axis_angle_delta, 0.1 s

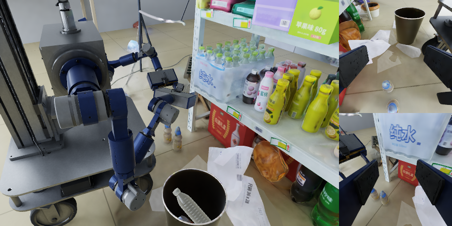R 423 -49 481, 71 62 -33, 65 -76 0, 55. L 409 112 370, 0 -87 -50, -100 0 0, 86. Camera 6 -865 998, 31 76 -56, 93 -38 0

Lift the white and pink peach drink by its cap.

right position: 0.8 -0.2 0.0; rotation: -0.44 0.01 -0.90 1.1; gripper: 5.4
left position: 0.0 0.2 -0.3; rotation: 0.81 -0.21 0.55 0.3
